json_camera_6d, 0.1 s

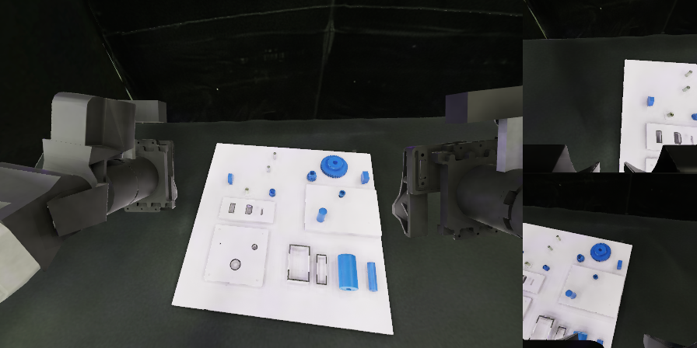R 221 46 363, -5 -17 98, 99 -12 3, 73. L -164 36 459, 4 -13 99, 100 2 -4, 27. Camera 533, -4 -56 -82
{"right": {"position": [0.221, 0.046, 0.363], "rotation": [-0.111, -0.979, -0.173, 0.992, -0.118, 0.033], "gripper": 0.073}, "left": {"position": [-0.164, 0.036, 0.459], "rotation": [0.010, -0.991, -0.135, 0.999, 0.015, -0.040], "gripper": 0.027}}

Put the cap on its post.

{"right": {"position": [0.221, 0.046, 0.363], "rotation": [-0.111, -0.979, -0.173, 0.992, -0.118, 0.033], "gripper": 0.073}, "left": {"position": [-0.144, 0.030, 0.491], "rotation": [0.003, -0.995, -0.102, 0.999, 0.007, -0.035], "gripper": 0.026}}
